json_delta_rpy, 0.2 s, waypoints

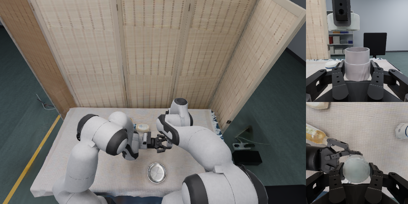R 404 -198 242, -2 4 -100, 11 -99 -4, 47. L 381 -195 155, 0 -100 0, -100 0 0, 45. Camera -125 -69 1141, 67 0 -74, 3 -100 3

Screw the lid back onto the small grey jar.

{"right": {"position": {"x": -14.3, "y": -2.9, "z": -12.9}, "rotation": {"roll": -2.0, "pitch": -1.0, "yaw": 2.0}, "grip": 0.09}, "left": {"position": {"x": -0.2, "y": 0.1, "z": -0.2}, "grip": 0.06}}
